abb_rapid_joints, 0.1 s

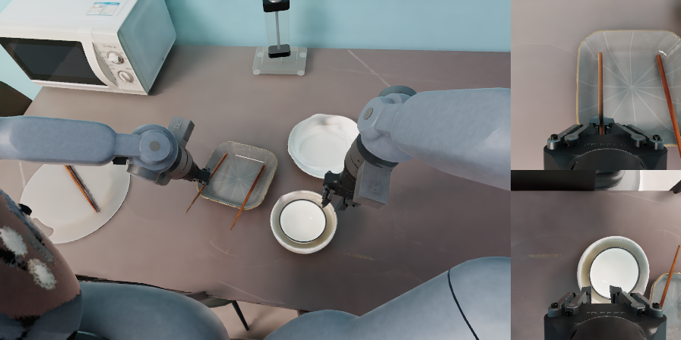R joints -84 -47 29 118 -13 36 -15, 358 -268 162, 6 25 -97, 17 95 25, 25. L joints 139 60 -89 -106 -148 18 -52, 477 44 60, 31 -10 -95, -30 -95 0, 6. Camera 9 -211 858, 53 13 -84, 7 -99 -11
T_ROB_R: MoveAbsJ [-83.7,-47.0,28.9,117.7,-13.0,36.4,-14.8], vmax, fine, tool0;
T_ROB_R: g_MoveTo 24.9;
T_ROB_L: MoveAbsJ [139.2,60.2,-88.7,-106.3,-147.6,17.6,-51.5], vmax, fine, tool0;
T_ROB_L: g_MoveTo 6.0;

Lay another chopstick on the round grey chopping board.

T_ROB_R: g_MoveTo 26.0;
T_ROB_L: MoveAbsJ [139.0,59.0,-91.2,-107.2,-148.4,19.2,-53.5], vmax, fine, tool0;
T_ROB_L: g_MoveTo 0.0;
